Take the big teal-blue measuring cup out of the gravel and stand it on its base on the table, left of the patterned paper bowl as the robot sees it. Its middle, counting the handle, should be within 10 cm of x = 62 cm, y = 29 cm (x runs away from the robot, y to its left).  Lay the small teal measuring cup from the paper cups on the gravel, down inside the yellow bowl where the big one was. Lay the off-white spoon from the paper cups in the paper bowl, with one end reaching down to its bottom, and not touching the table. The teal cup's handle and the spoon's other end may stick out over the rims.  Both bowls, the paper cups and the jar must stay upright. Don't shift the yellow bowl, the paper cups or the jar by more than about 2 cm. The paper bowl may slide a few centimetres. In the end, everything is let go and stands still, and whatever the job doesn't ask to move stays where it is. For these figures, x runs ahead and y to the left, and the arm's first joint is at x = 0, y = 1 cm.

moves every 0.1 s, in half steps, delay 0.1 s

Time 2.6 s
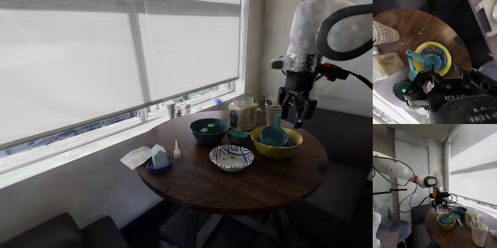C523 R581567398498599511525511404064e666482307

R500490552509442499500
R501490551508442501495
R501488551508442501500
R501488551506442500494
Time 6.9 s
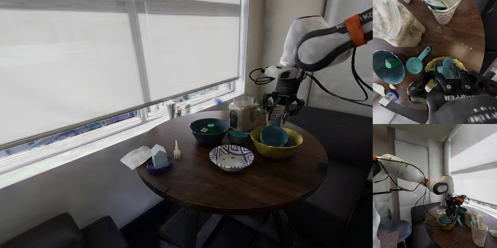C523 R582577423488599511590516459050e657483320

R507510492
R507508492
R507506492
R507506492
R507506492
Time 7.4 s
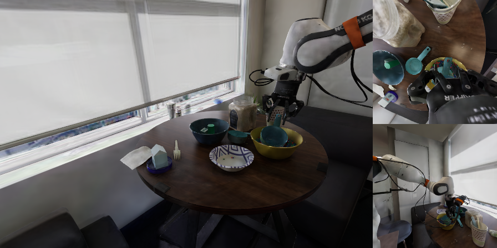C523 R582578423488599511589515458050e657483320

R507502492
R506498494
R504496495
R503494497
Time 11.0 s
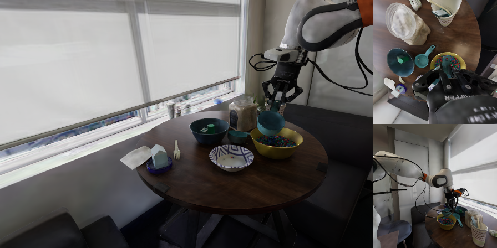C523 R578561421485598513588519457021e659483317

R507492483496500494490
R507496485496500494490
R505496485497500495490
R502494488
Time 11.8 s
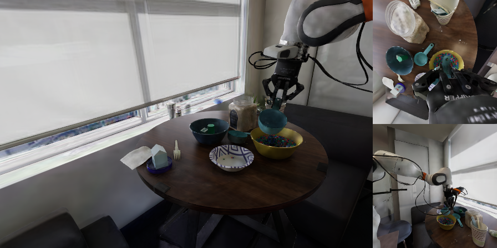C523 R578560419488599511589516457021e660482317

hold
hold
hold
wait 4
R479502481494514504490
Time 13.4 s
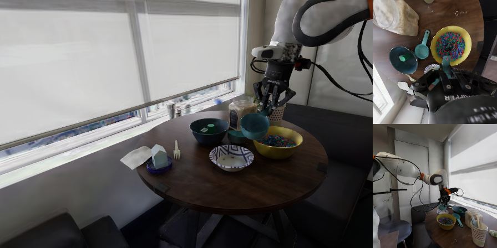C523 R561561404483598507562516423021e658482315

R419512438486550523490
R417514438487550521490
R415516437487550521490
R415518437487548521490
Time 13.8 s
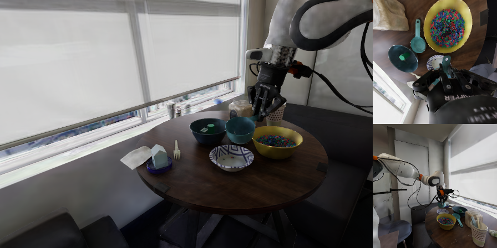C523 R549562393477597507537515408020e657482314

R415520437487548521490
R429520452490538518490
R429522452490536518490
R425526453488538517490
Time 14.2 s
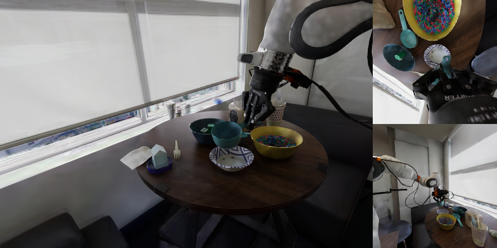C523 R540564384472596508517513402020e655482313

R433524460489534515490
R426528455489534515490
R422528454488536517490
R431526459491532516490
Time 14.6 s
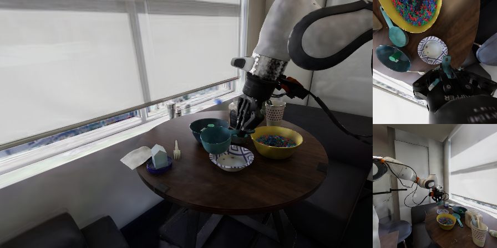C523 R532566378469595509502510400020e653483313

R428530456489536515490
R425532453488540517490
R438528465491532514490
R440542466492528512490
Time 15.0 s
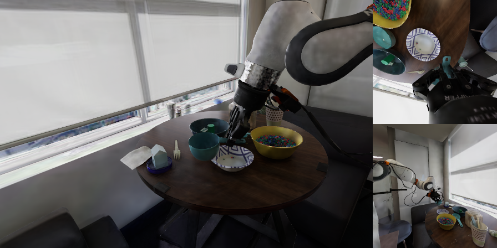C523 R522570369465593509482503402020e649483313

R441552468494526511490
R450566478498518508490
R459574485498512506490
R468572494501506504490
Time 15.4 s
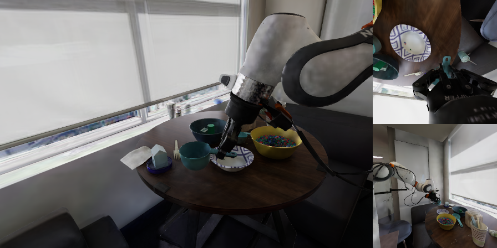C523 R516577364463592510474500403020e645484315

R478554503
R484546505
R487538506
R490534505
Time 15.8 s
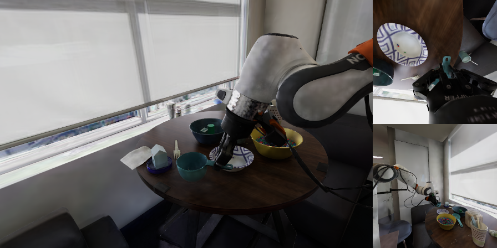C523 R515584364463592510473500404020e642485316

R492530506
R492530504
R492528504
R492528504
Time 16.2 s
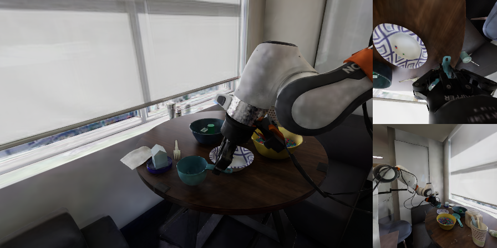C523 R515586364463592510473500404020e641486317

R492526506
R492524506
R492520506501502504520
R492516506501502504520
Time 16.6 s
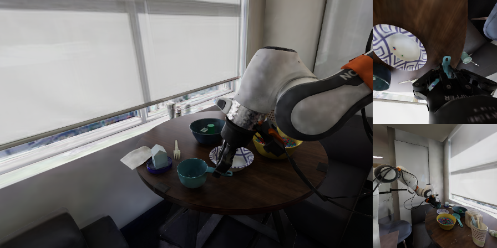C523 R515588364463592510473500404020e640486317

R492512506501502504520
R492512504501502503512
R492512504
R494512504
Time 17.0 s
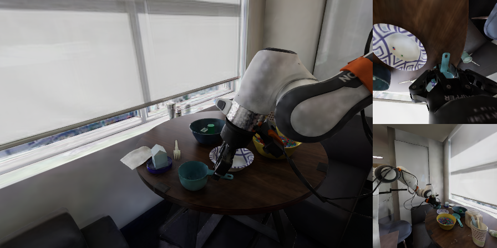C523 R514589364463592511473500404040e639486317

R496508505
R500504506
R502500507
R503498503
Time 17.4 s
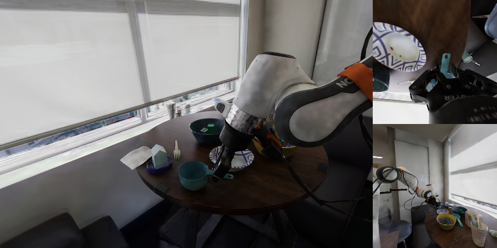C523 R513590364462592511472500404041e638486318

hold
hold
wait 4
R510460501
R516422503
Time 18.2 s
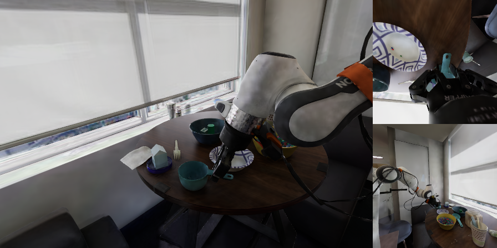C523 R513589365462592512472501404041e640486317

R533410523499496502500
R549414539498494499500
R559428552496490499500
R546456540494490498500
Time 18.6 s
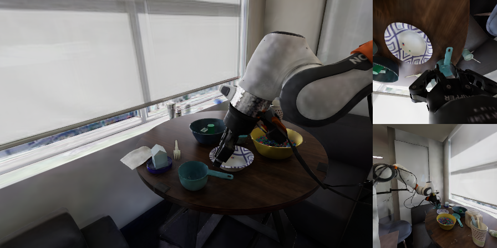C523 R519576371460591514472502404041e646484315

R545468542494488500493
R547474544494486500493
R552474553493484502495
R545476542494486500500
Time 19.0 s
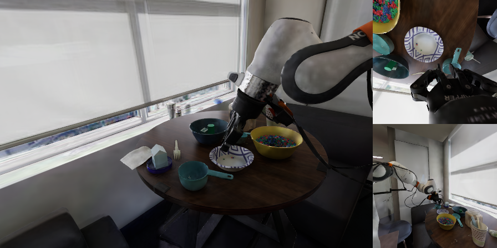C523 R524573379459591512475502403033e649483315

R547474542493486502500
R547470544493484502500
R549466551492484504500
R540470540492486504500
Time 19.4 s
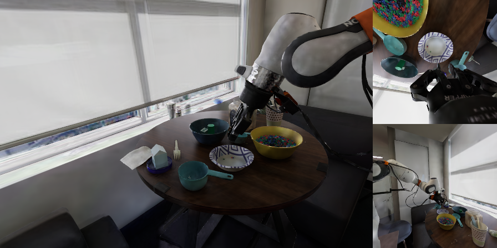C523 R532570388459590511479502402034e652483315

R538466544492484504492
R538466546492484504492
R542462553492482504495
R532468544492484504500
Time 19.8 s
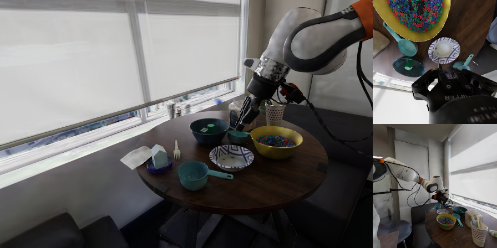C523 R541566399458590509483501402026e655483315

R532468546492484506500
R533468548494482506500
R537466556493482508500
R527472546494484506500
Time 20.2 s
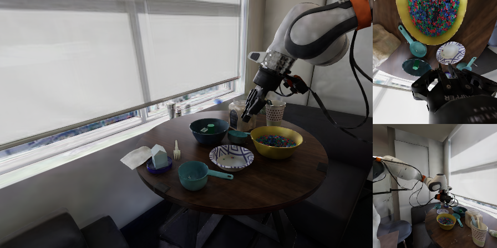C523 R547563406457590507486501401026e656483316

R528474551494484506492
R527476555493482508492
R530476562493480508494
R521480553493482508500
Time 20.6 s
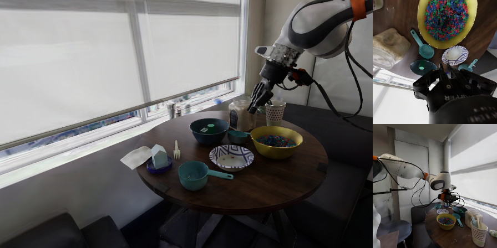C523 R555560415455589505490500401018e656483318

R522482557494484506500
R522482562496484507500
R526482569496484507500
R518484556495486509500
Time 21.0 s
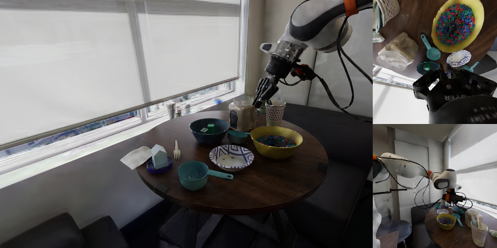C523 R563558425455589503493500400018e655484322

R520486561495484509500
R522488564495484509500
R527488572495484509500
R518488561496486507500
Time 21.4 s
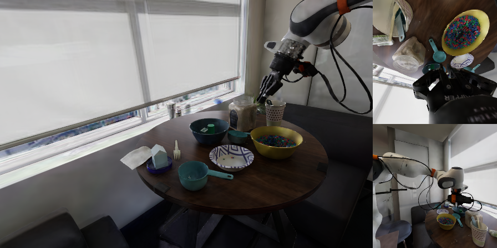C523 R571557435454589501496499400018e653485327

R520492563496484507500
R519494565497484510500
R525494573497482510500
R517494560497484510500
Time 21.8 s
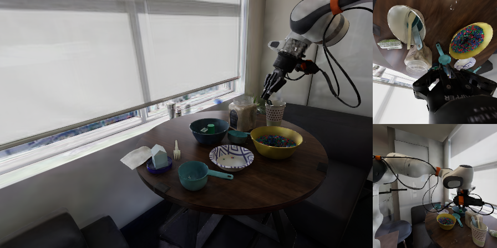C523 R578558444453588499498498400018e651487333

R519494565497484510500
R518494567499484510500
R523494572499482510500
R515496564499484508500
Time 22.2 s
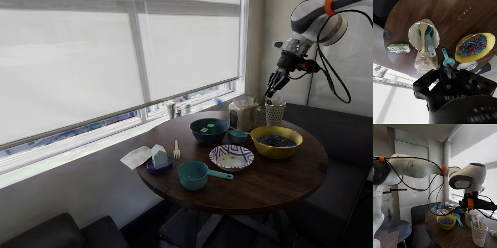C523 R584558452452588497500497400018e649490339

R511496558499484508500
R503494549499484508500
R497492543499484510500
R496492539499486510500
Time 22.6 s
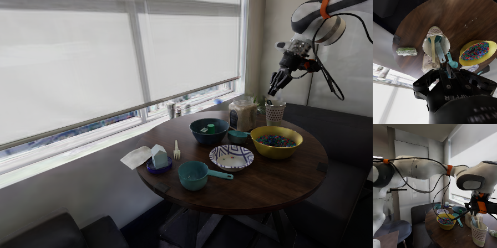C523 R590559460452588496502497400018e648493345

R493492534499486508500
R490492526499486508500
R486490523499486508500
R484490518501486509500
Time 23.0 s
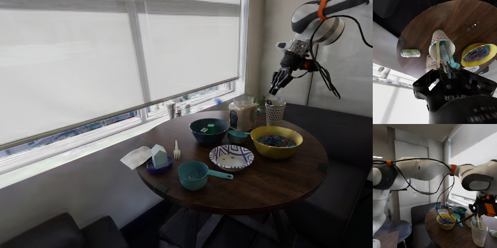C523 R593559464452588495503496400018e648496349

R486490519501486509500
R486492517501486509500
R483492513499486508500
R479492508499488508500
